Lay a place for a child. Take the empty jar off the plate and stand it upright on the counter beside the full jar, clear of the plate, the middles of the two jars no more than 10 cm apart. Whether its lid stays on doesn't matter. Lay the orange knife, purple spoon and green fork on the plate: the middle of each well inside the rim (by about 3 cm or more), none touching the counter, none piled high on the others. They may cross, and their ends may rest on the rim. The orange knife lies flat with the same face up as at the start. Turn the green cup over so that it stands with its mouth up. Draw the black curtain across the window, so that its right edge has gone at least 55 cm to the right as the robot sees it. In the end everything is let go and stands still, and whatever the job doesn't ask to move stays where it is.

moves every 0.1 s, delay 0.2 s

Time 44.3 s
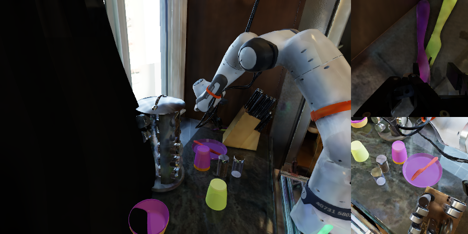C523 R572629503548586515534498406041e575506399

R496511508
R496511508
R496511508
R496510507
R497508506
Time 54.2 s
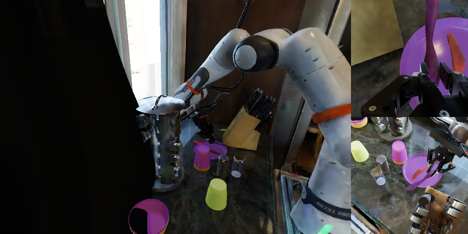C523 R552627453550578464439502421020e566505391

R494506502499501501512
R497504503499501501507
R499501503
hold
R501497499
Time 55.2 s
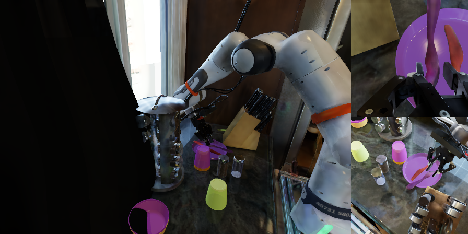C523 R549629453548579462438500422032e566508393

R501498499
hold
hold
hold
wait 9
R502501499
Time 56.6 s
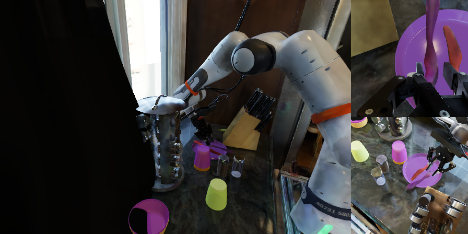C523 R549629453548579462438500422032e566507393

R502501499
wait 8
R499493501
R499485501
R502467504500498500500
R505450506500497500500
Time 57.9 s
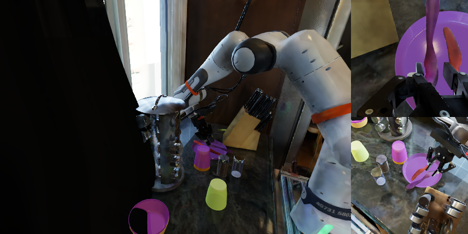C523 R549628453548579462438500422032e566506392

R518450526501490502505
R531455545503483503505
R543471562503477504509
R549486571502473504505
R552498576502471502509
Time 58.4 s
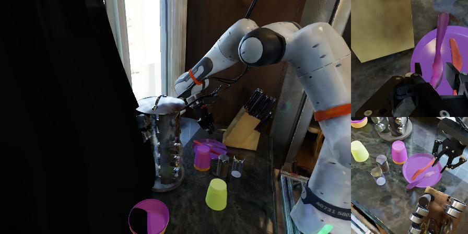C523 R553613461549581469447499415036e570501390

R551503577502471501505
R545505572501472500508
R539506567501474499500
R528506553501480497500
R520507542501485497500
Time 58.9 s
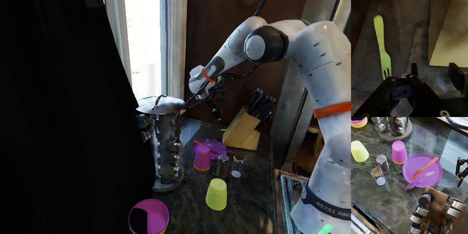C523 R572610487551585489480499402047e577499394

R509506528501491496500
R503506521501495496500
R501505516501497497500
R500505515501498497500
R501505515501498497500
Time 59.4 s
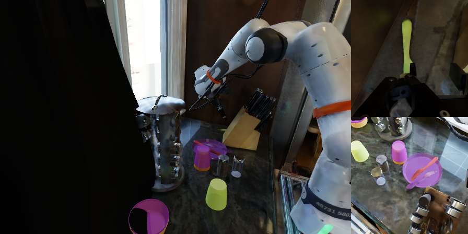C523 R578610496552585497495499400049e579500396

R501505514501499497500
R500505513
R500503510
R500501506
R499498502
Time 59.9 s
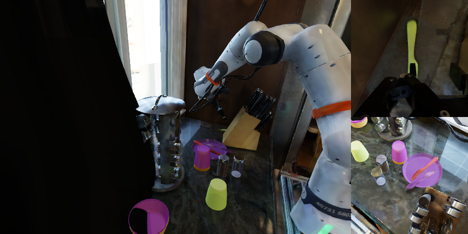C523 R579611499554584498497500400049e578502397

R499496499
R499496497
R500497497
R500499496
R501499496
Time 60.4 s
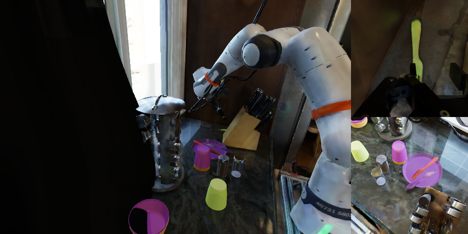C523 R578612500554584498497500400049e578504399

R501499497
R501499497
R501499497
R501499497
R502506500
R504513504
R506526509500499500494
R508538515500499500494
R506544516501499500493
R504546515
R500539514
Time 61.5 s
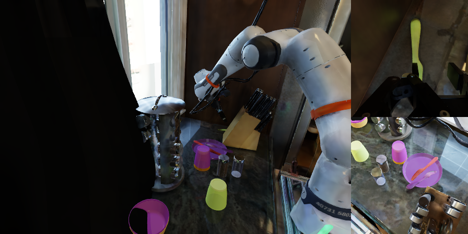C523 R581616500554584497496499400043e578505401

R499532514
R498525514
R498520513
R498517513
R498515512
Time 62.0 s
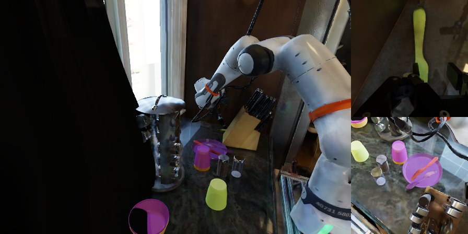C523 R582627501555584497497499400042e577511404

R498514512
R498513512
R498511512
R498510512
R498509512
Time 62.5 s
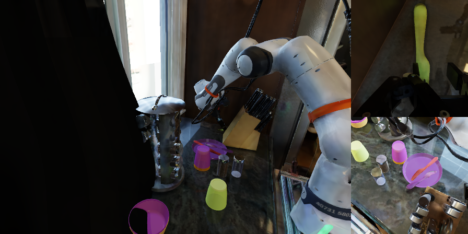C523 R581630501555584497497499400042e577512405

R499509512
R499509511
R500507510
R500500500
R500500500
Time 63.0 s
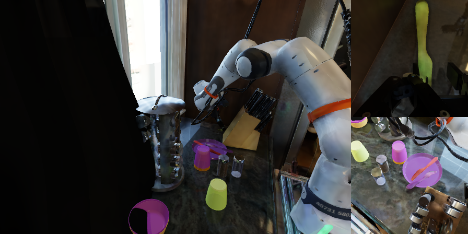C523 R581631502555584498496500400042e576513405

R501494499
R501494499
R501494499
R501494499
R501494499
R501494499
R501494499
R502494499
R502495500502499500500
R503496500503498500500
R504497500503497500500
R505497499503497500500
R505497497503498499500
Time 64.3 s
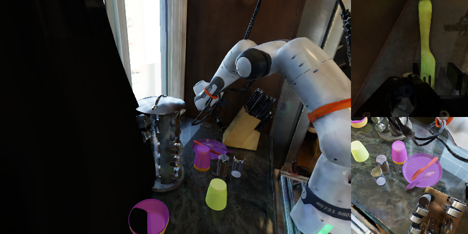C523 R580631503554584500498502400042e576513405

R506497495503499499500
R505497493
R505497492
R504497491
R503497491
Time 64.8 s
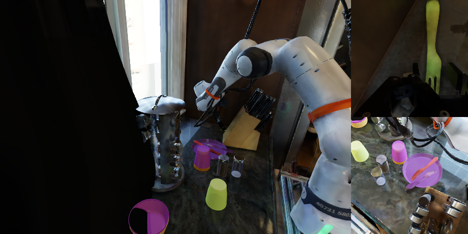C523 R581631505554584504501504400042e577512405

R502498492
R500499493
R499499495
R499500498
hold
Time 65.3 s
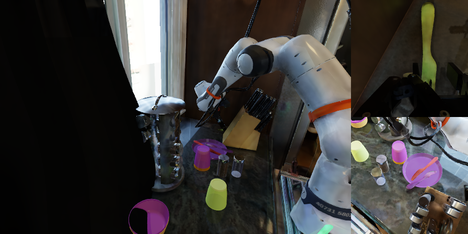C523 R582631503555584504500505400042e577511404

R501501502
R501501502
R500501502
R500501502
R500501502
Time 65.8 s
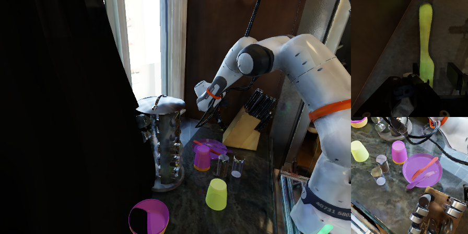C523 R582630502555583505500506400042e576510403

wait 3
R499502502
R499503502
R499504503
R499505504
R499505504
R498506504
R498506504
R498506504
R498506504
R498506504
R498506504
R499504504
R499503502
hold
hold
R499498499
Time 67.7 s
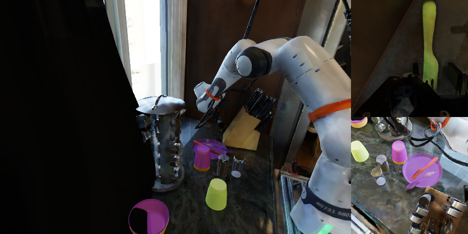C523 R581632504555583505500506400042e576512404

R499498498
R500498498
R500499497
R500499497
R500499497
R501499498
R501500497
R501500497
R500500497
R500500497
R500500497
R500500498
R501500498
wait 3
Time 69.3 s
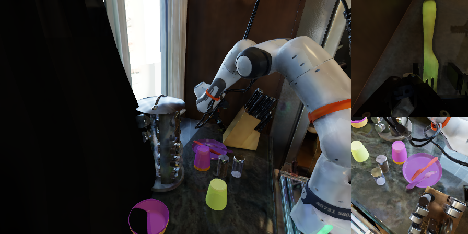C523 R581632503555583505500505400042e576512404

hold
hold
R499499500500500501460
R499499500500500501460
R499499500500500501460
R500500500500500501472
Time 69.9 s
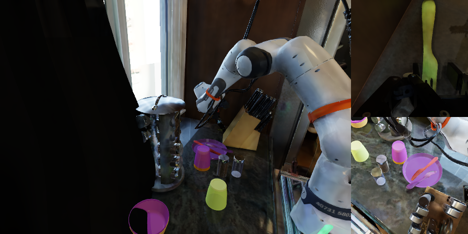C523 R581632503555583504500505400035e576512404

R500501500500500501485
hold
hold
hold
hold
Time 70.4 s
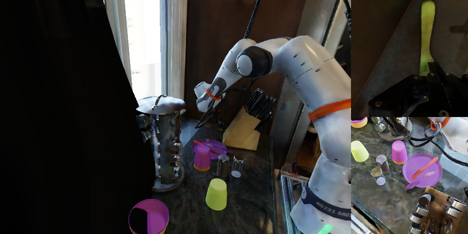C523 R582632503555584504500505400000e576512404

hold
hold
hold
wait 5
R499493499
R498486497
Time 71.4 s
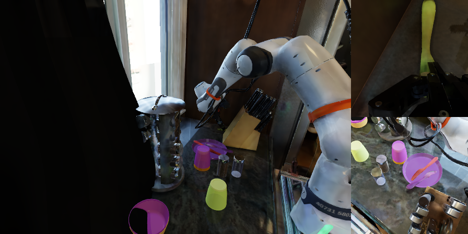C523 R581632503554584505500505400000e576511404

R493469492
R489453486501501499500
R490449484508514500514
R493452484514526500500
R499464487521538501507
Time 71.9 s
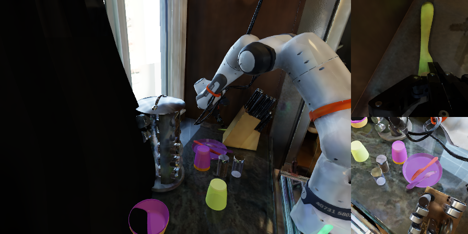C523 R579625503553585505499507400000e577508402

R505475491525544501500
R508484495526547500500
R509488497527549500500
R507491498527550500508
R506492499527550500508
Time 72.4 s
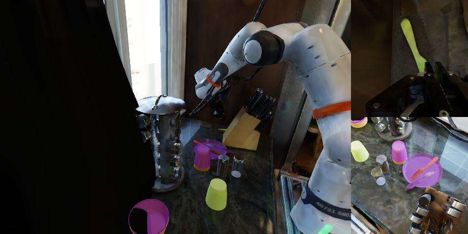C523 R578614500551586503453530417007e578501396

R505494499527550499513
R505495499527550499506
R505497500527550499509
R505498501527550498500
R505499503527550498508
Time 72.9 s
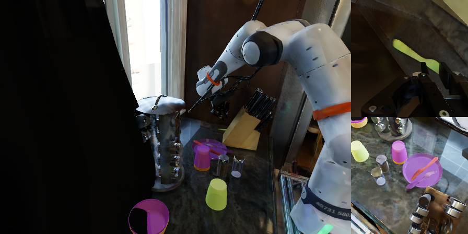C523 R579612499548588500415546474020e576501395

R505499504527549497500
R505500505527549497508
R504500506527550497505
R504501507527550496508
R504500508527550496505
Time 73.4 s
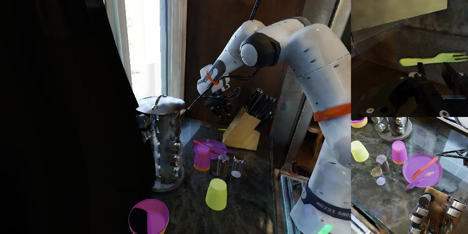C523 R581611498545589497420541544030e574501393

R504500508526550495508
R504500508526549495500
R504499508525547495508
R504498508524545495500
R503497508519536494505
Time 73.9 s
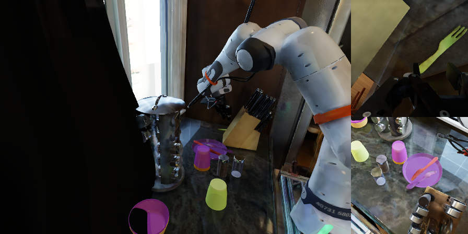C523 R582612498542591496466520592041e570502392

R502497507514527494500
R501497507509516495500
R500496507506509495500
R499496507504505495500
R499495507503503495500
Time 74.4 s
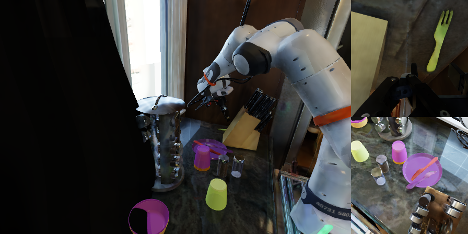C523 R584613498541591496503503600046e568504391

R498496507503502495500
R498496507503502494500
R498496506502502495500
R498498505502501496500
R500499504
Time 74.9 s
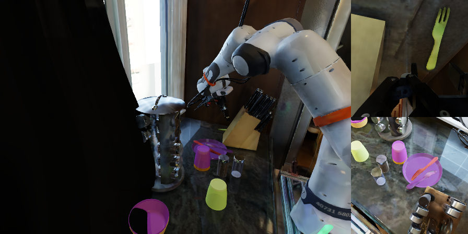C523 R584612499543590496506501600046e567504391

R502500503
R502500501
hold
hold
hold
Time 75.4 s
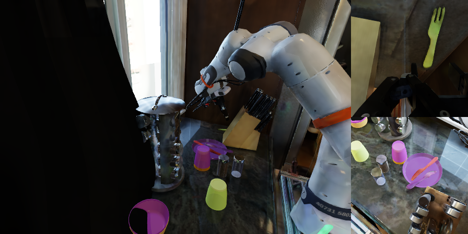C523 R583612500546589498507499600046e565507391

hold
R501507501
R503515502
R505527506499500501494
R506539509499500501494
R506543512500499500492
R505542514
R502536513
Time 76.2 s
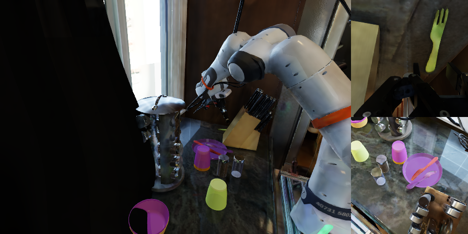C523 R585617500545589496509500600040e565509393

R499529511
R498522509
R497517508
R497513507
R497511506
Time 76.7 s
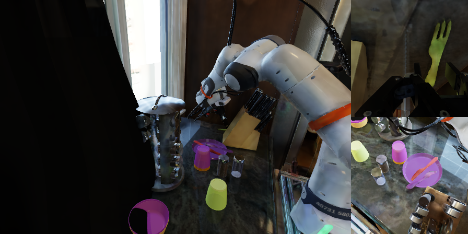C523 R587629503546589495508501600038e564516398

R497509505
R498509505
R498507505
R498507505
R498506505
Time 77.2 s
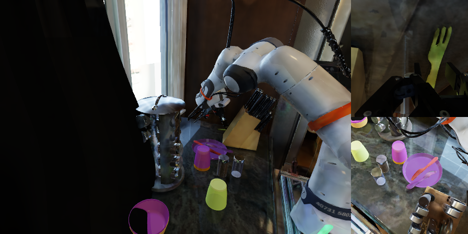C523 R586631503546589495508501600038e563518399

R498506504
R498506504
R498506504
R498505503
R499503502
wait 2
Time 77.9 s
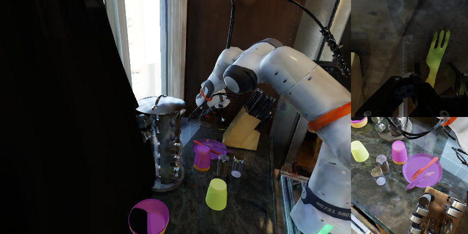C523 R586632504545589497508500600038e564519399

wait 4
R500501499
R500503499
R500503499
R501503500
R501502500
hold
hold
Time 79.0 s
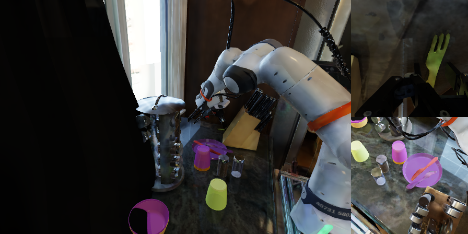C523 R586633504545589497507500600038e564519399

hold
hold
R500502500
hold
hold
hold
hold
hold
hold
R500499500
R500498500
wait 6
R500499499500500500462
R500499499500500500462
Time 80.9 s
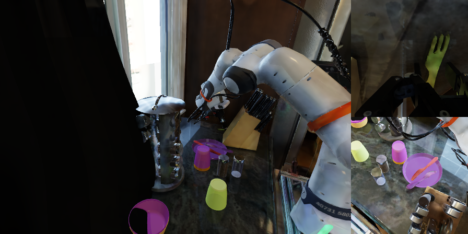C523 R586634504545589497507500600038e564519400

R500499499500500500462
R500499498500500500476
R500500498500500500479
R500500498500500500479
R500500498500500500479
